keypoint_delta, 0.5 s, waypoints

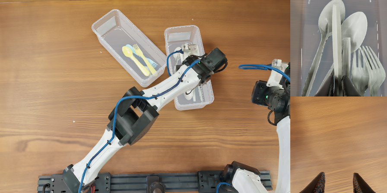R 370 731 258, 15 85 50, 97 -4 -23, 30. L 152 866 387, -9 86 51, 99 3 11, 10. Camera 903, 0 95 31, 100 0 0

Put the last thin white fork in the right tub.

R500500500496500501504500499 L500491500495499501514500503
